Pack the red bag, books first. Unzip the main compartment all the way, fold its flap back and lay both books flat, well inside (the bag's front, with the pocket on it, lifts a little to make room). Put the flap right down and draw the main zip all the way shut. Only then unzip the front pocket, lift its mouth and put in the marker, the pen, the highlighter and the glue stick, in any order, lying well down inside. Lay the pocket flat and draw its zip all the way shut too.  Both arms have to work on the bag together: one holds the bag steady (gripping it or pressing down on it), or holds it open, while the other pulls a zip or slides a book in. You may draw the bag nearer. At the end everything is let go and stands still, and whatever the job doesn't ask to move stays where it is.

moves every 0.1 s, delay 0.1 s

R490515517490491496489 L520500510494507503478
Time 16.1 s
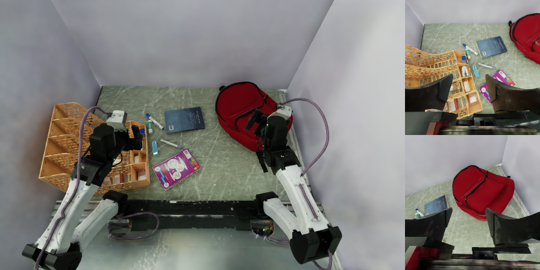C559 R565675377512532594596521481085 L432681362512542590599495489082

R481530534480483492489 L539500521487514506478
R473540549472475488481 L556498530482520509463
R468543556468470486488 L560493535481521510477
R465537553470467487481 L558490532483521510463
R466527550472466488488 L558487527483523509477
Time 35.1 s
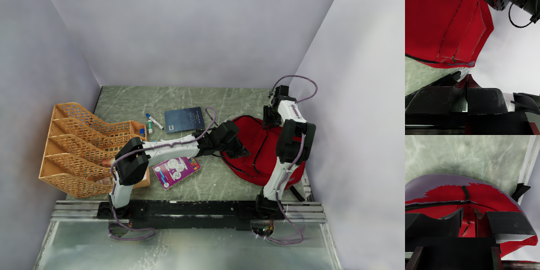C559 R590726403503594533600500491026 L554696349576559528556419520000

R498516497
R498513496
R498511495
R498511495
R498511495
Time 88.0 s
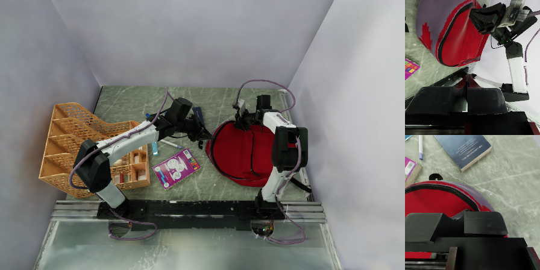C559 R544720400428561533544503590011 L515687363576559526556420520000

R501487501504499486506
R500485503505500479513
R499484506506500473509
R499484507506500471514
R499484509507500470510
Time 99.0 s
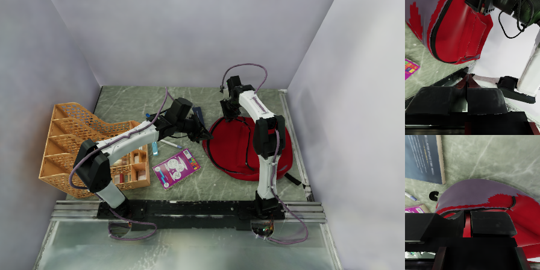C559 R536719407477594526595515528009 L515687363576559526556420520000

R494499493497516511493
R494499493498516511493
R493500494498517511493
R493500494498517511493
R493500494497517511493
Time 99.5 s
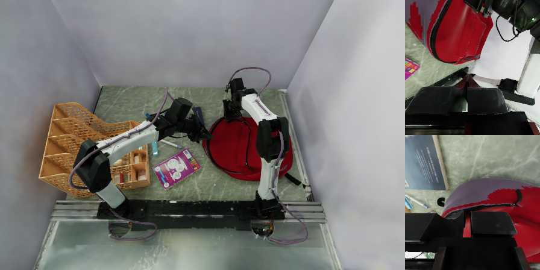C559 R535719407475591533597523509009 L515687363576559526556420520000

R493501494497516511493
R492501494497516511492
R493501494497512509492
R494501494497508506492
R494502494497504505492
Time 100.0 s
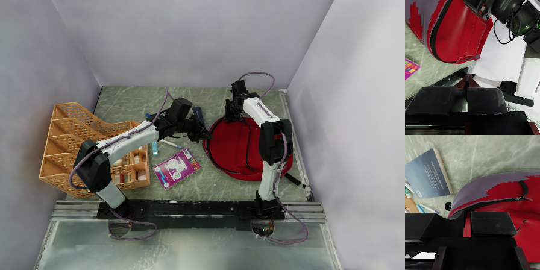C559 R534719407474589537595530495009 L515687363576559526556420520000

R495502494497501504492
R495502494497500503492
R495502494497500503492
R495502494497500503492
R495502494498499503492
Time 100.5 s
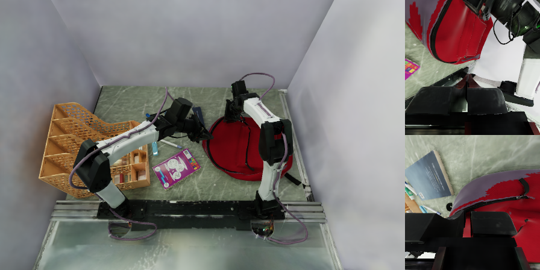C559 R534718407474589537595531493009 L515687363576559526556420520000

R498500497499500501507
R501499499500500500500
hold
R501498500503501500514
R501498501506502500508
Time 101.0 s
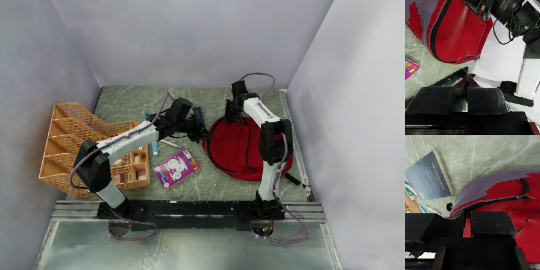C559 R534719407474589538595531493011 L515687363576559526556420520000

R501497502511503500506
R501495502514505499500
R501494504517506499500
R501493505518507498500
R502493507519507498500
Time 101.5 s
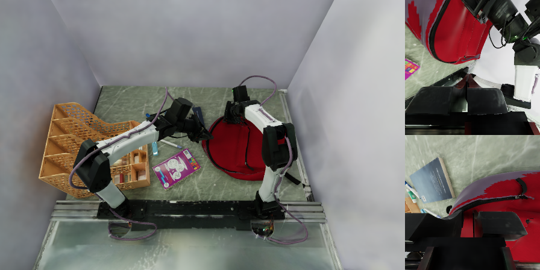C559 R534719407475582552594533494018 L515687363576559526556420520000

R502492508519507498500
R502492508519507498500
R502492508520508497500
R503492506520508497500
R503492504520509498500
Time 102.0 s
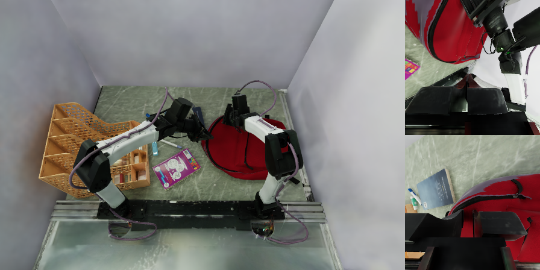C559 R534718408480567572594533495018 L515687363576559526556420520000

R504493503519509498500
R504493502519509498500
R504493502519509498500
R504493500519509498500
R505494499518509499500
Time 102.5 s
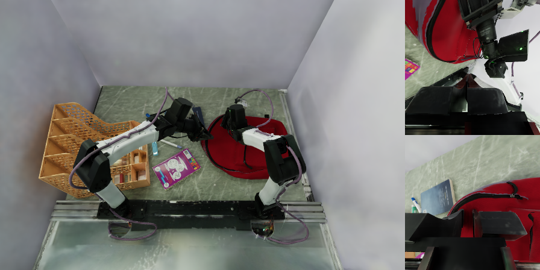C559 R533718408487550586594533495017 L515687363576559526556420520000

R505494499518508499500
R505494499512506499500
R504495501507505498500
R503495502503503498500
R503495502502502498500
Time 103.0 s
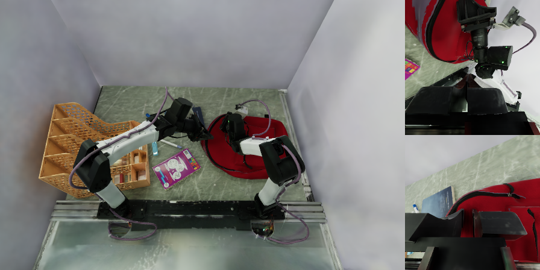C559 R534718407492538592594534494017 L515687363576559526556420520000

R503495502
R503495502
R503496502
R502496502
R501496501
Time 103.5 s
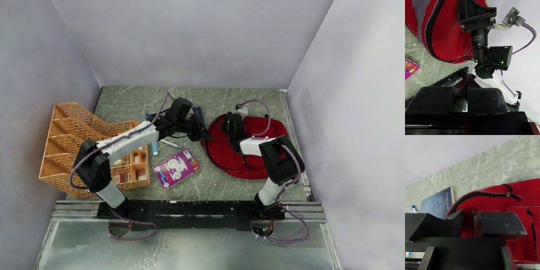C559 R535718407494537593594533493017 L515687363576559526556420520000

R500496501
R499496501
R499496501
R499496501
R498496501
R499496501
R499496501
R499496501
R499496501
R499497501
R499497501
R499497501
R499497501
R499497501
R499497501
R499497501
R502490500 L504506498509504503500
R504483498 L507513497518509507500
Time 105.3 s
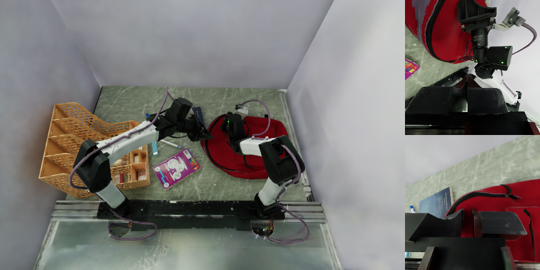C559 R535718407494537593595532493017 L515687363576559526556420519000

R505482499499496498500 L510519496526514510500
R505484501497492496500 L511524495530517512500
R504492504494486492505 L512527495532518513500
R505500504491482488505 L511529498533517513500
R504504502489479486507 L512531500534517513500
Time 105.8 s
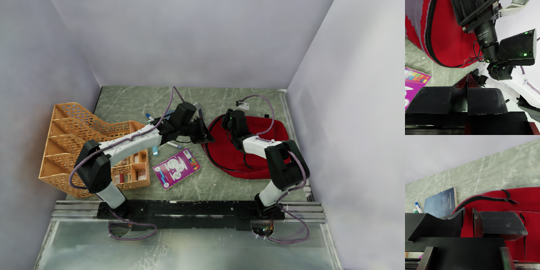C559 R535711408487540591596528502022 L517691361575558531565425484000

R501505500489476485500 L512532500534517514500
R500506498489475485506 L513531501534517514500
R500508498488474484500 L513530501535517514500
R501512497487474484506 L513529502535517513500
R501515498486474484500 L512529502535517513500
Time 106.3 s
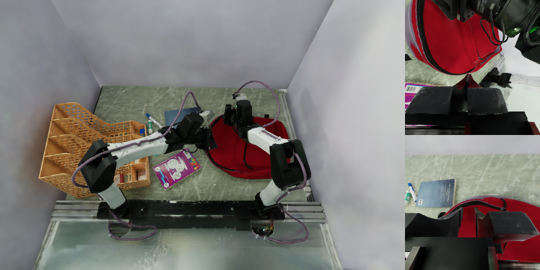C559 R535708410471550582596513526029 L521701359575556536565448445000

R502522496485475483505 L512528502535517513500
R503525494484475483500 L513526502535517513500
R504524493484475483506 L514525503535517512500
R505521494484475484500 L514524504535517512500
R505520494484475484506 L519530508527513509500
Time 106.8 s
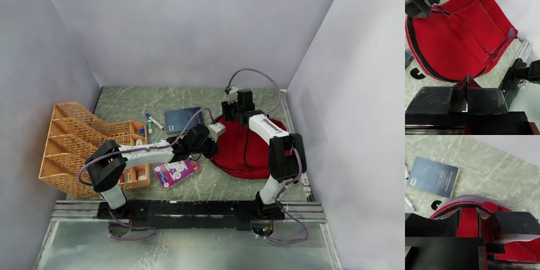C559 R535709412461567564585499553038 L525710358576552540553487416000

R506521492483475485500 L525535512519508506500
R506522490483475485505 L523537513512504503500
R507522489483475485500 L520535511507502501500
R508522488483475485506 L515523508506501498500
R508521488482475485500 L511517505505501496500
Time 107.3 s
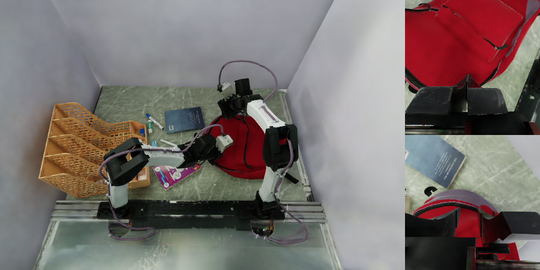C559 R535710414460579546568492573044 L530725360575553540548498412000

R508520487482475485506 L507518502504500497500
R507520486481475485500 L502525499503500498500
R507520483484482489500 L499532497
R508519481486488493500 L497537496
R507518480488494496500 L495536495500500504500
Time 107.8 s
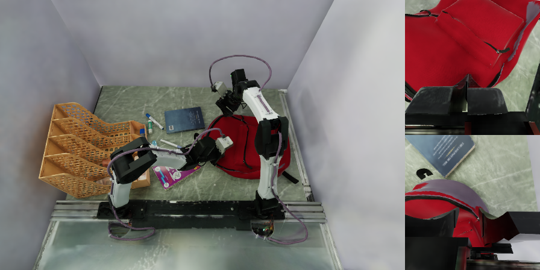C559 R537711414463589528548492587049 L533726362579544542548499412000

R505515486491497498500 L493535493498500506500
R503513491493498499500 L490534492497500508500
R503512493494499499500 L489534492497500509500
R502511494494499499500 L489534492497500509500
R501508496496500500500 L489534492496500509500
